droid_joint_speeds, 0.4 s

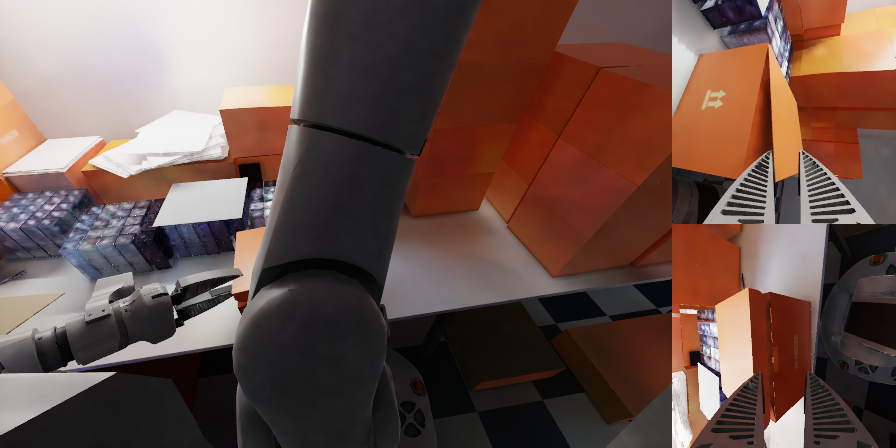R joints 62 23 -113 -138 -36 22 65, 126 88 226, 59 16 -79, -77 -18 -62, 55. L joints 131 46 -38 -113 -124 52 -13, 191 232 222, 62 -73 -30, 19 -23 95, 31. Base. Head 0 44. Camera -117 25 682, 71 0 -70, 0 -100 -1

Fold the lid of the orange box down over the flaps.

[0.00, 0.00, 0.00, 0.00, 0.00, 0.00, 0.00, 0.55, 0.14, 0.13, -0.32, -0.15, -0.50, 0.00, 0.34, 0.75, 0.000, 0.000, 0.000, 0.00, 0.00]
